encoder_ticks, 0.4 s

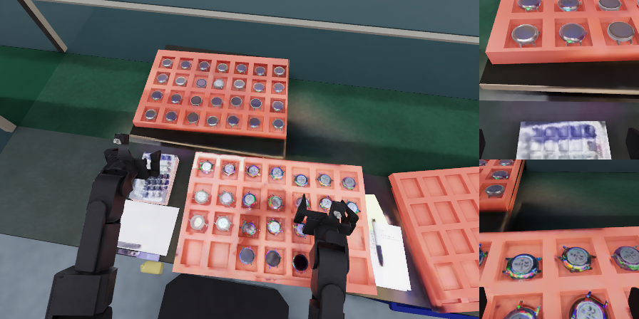R joints 4 6 -2 -105 -5 -1 33, 446 -242 157, 93 -3 -36, -2 -100 2, 99. L joints 11 -11 4 91 11 -3 -46, 522 296 147, 84 2 -54, 2 -100 0, 99. Camera 238 -44 795, 42 6 -90, 15 -99 0
2090,2115,2030,850,1996,2034,2424,99,2177,1918,2098,3079,2174,2015,1530,99

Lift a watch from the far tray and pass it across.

2090,2115,2030,850,1996,2034,2424,99,2399,1862,2089,2781,2193,1971,1480,86
